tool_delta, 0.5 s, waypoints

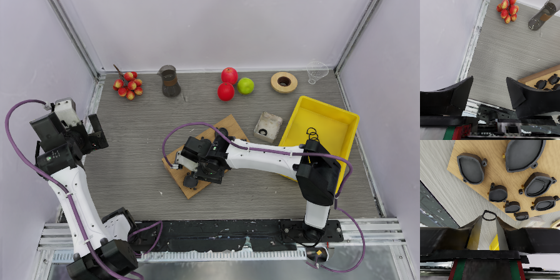R 1 853 360, -16 96 24, 16 -21 96, 36. L -395 698 404, -20 63 75, 95 -5 30, 84. Camera 951, -2 87 50, 100 2 0

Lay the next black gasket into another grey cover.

R578471529491508473493
